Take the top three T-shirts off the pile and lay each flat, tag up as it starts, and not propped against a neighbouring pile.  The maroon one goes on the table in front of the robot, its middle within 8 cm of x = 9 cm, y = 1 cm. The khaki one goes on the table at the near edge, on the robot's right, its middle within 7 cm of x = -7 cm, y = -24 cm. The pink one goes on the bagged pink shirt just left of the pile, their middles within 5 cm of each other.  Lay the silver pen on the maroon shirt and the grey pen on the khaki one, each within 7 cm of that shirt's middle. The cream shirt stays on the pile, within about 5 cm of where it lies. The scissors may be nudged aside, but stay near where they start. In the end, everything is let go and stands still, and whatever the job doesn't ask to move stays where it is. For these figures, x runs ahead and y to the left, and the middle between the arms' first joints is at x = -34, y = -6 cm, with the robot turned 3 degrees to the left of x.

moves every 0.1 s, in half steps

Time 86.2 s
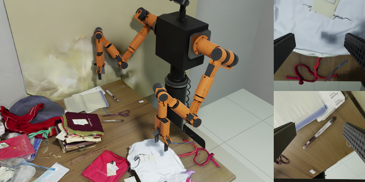C535 R434792716499600500519500598072e474773733 L532792537502600498445503584074e577765562

L491502503500504500500e496500502
L459510513496518502500e488498507
L422520529494534505500e478498514
L390526544491546506500e467494521
L362532564487558508500e456492528
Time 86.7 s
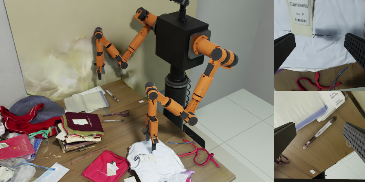C535 R434792716499600500519500598072e473773733 L514797544497600493470506595074e572764566

L341534585483570510500e451488537
L334532605480578511500e446486541
L330530626477584513500e444482547
L334524641473586515500e445480549
L348518648471584514500e449478550
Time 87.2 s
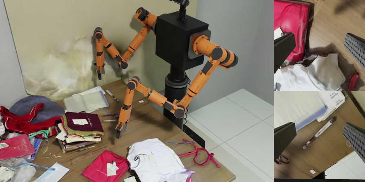C535 R434792716499600500519500598072e473773733 L470805575476595481541527587074e558760577

L361512655468584515500e451476551
L381506654470578516500e457478548
L403502639471568514500e465480544
L425498621474558514500e471482539
L447498592480544511500e479486527
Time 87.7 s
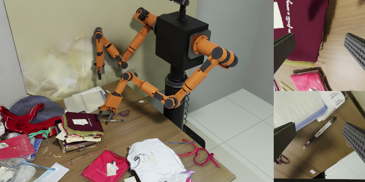C535 R434792716499600500519500598072e473773733 L444806611452585481577552537074e548755589

L473500554489526505500e489492517
L490500522496510502500e495496507
L498502506
hold
hold
hold
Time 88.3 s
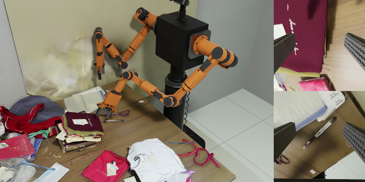C535 R434792716499600500519500598072e473773733 L441806615449584482578554530074e547754590

hold
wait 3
L496508492500502500479
L491514484498504499479
L491516484498504499475e511518520
L491516489500502500492e514524529
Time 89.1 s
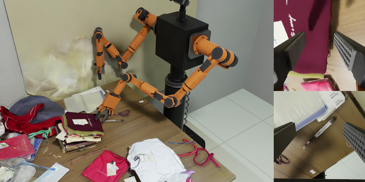C535 R434792716499600500519500598072e473773733 L439807612448584481579555527046e548755591

L495520497
L492516497
L494510498500500500460
L498502499500500500460e504506512
L500498500500500500470e504506512
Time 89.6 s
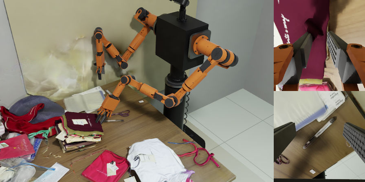C535 R434792716499600500519500598072e473773733 L438811611449584482579554527025e549757594

L500500500500500500476
L500500500500500500477
L500500500500500500477
L499488502
L500476500
L502484501
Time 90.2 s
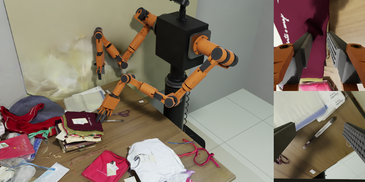C535 R434792716499600500519500598072e473773733 L438809612449584482580554528024e548757594

L500484500
L500476500e498500513
L498482499e500502514
L500484500
L502476501
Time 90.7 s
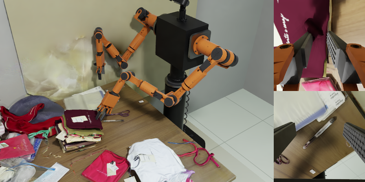C535 R434792716499600500519500598072e473773733 L439804612449584482580554527024e548756596

L500484500
L497494501
hold
hold
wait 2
L510504500e507508500
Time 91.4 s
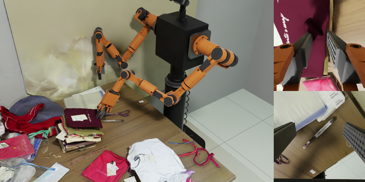C535 R434792716499600500519500598072e473773733 L438802612449584482579554528024e549757596

L538518501499500497490e523526501
L573532506499498494490e544548503
L609546507501496491490e568566507
L637550509502494489490e587576511
L659550509502492489490e602578514
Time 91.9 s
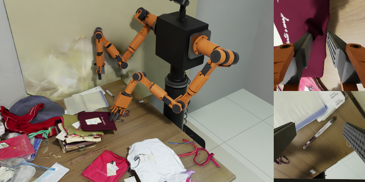C535 R434792716499600500519500598072e473773733 L464810614454587482581549530024e564770598

L669544508503492488490e610572519
L676538508507490486490e615564523
L668530505509490487490e611552522
L646524505508490488490e599540521
L617514502507492490490e575526517
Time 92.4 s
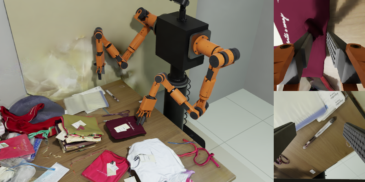C535 R434792716499600500519500598072e473773733 L503818615465592483583539539024e590784603

L573510503505494493490e545514512
L528506502e517504504
L504502501
hold
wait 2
L501508498503500495490
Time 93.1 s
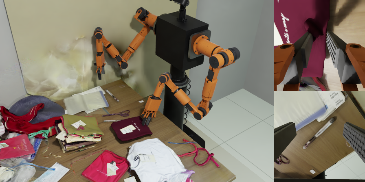C535 R434792716499600500519500598072e473773733 L512820615469594484584535542024e595786604

L501518498504500491490
L502522501504500491490e503502531
L502522501505502493490e507502536
L502522504506500492490
L502522501504500491490
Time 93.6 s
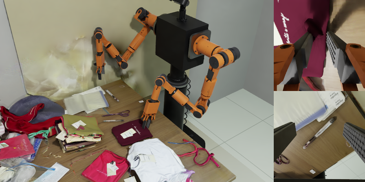C535 R434792716499600500519500598072e473773733 L513825615476596488586526543024e595786608

L500512500502500497518
L500504500501500498518
L500500500500500500516
L500500500500500500505
hold
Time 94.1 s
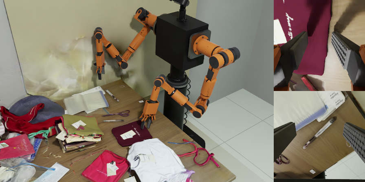C535 R434792716499600500519500598072e473773733 L512826615477597489586526543039e594786608

hold
hold
L502488501
L502476501
L502472501
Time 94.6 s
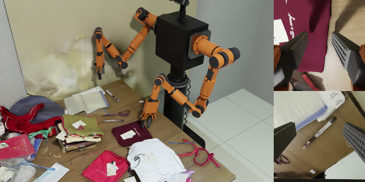C535 R434792716499600500519500598072e473773733 L513823615477597489587525543039e593786609

L502472501e488496518
L502478501e492496519
L502476501
L503474502
L502472504
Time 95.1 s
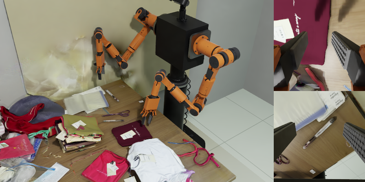C535 R434792716499600500519500598072e473773733 L513817616477597489587525543039e590785612

L502470501
L502478501
L499490502
hold
hold
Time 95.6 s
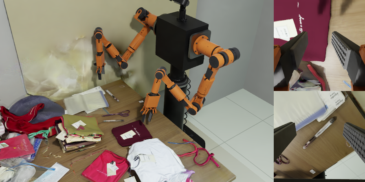C535 R434792716499600500519500598072e474773733 L513813616477597489586525543039e587784613

hold
R501504498500504500500e506502499
R507516493500512500500e521508495
R516532487499524502500e541516489
R524544482497534501500e559522484
R530552481498540499500e569522484
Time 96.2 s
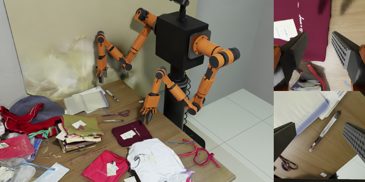C535 R437799713498600500539501592072e483776731 L513813616477597489586525543039e587784613

R537558481498544499500e580522482
R542560485498548499500e586518484
R545558487499548497500e586514484
R541550489501542498500e578508485
R539542493501536498500e570506490
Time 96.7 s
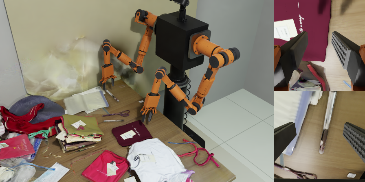C535 R447814709499600500574501567072e503780727 L513813616477597489586525543039e587784613

R531532497498528499500e553502493
R520520499500518500500e534502496
R508508498501506498500e511500498
hold
hold
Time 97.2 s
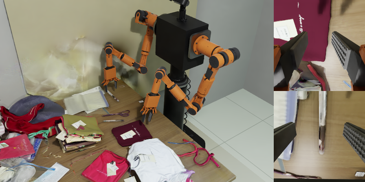C535 R451817709500600500581500558072e510780726 L513813616477597489586525543039e587784613

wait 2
R502506501500500500490
R504514501500502500490
R506516502500502500482
R506516502500500500490e503512531
R504516501499500502485e499514538
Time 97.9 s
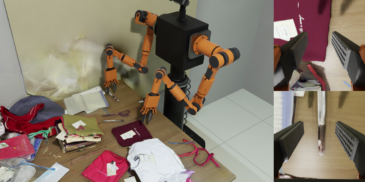C535 R452820709500600499582501557050e512782729 L513813616477597489586525543039e587784613

R504516505500500500491
R503518502500500500490
R503516499
R503516499e500508522
R502516501e495508525
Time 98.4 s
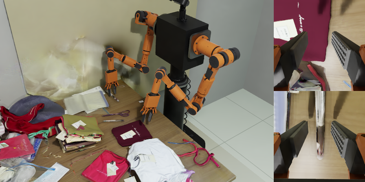C535 R452825709499600499582501557039e513783733 L513813616477597489586525543039e587784613

R498516503
R500516500
R500510500500500500462
R500504500500500500462
R500500500500500500475
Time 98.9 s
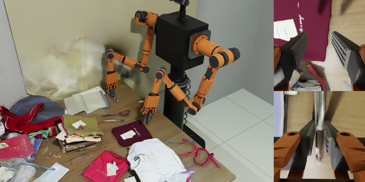C535 R452827709499600499582501557014e514784735 L513813616477597489586525543039e587784613

R500500500500500500487
R502500501500500500487
R500500500500500500487
R500488500
R500476500
R500472500e474502506
R500472500e472502510
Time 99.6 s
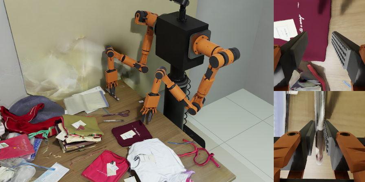C535 R453823709500600499582501557014e511784735 L513813616477597489586525543039e587784613

R497470501
R497472501
R500472500
R500472500
R498482499
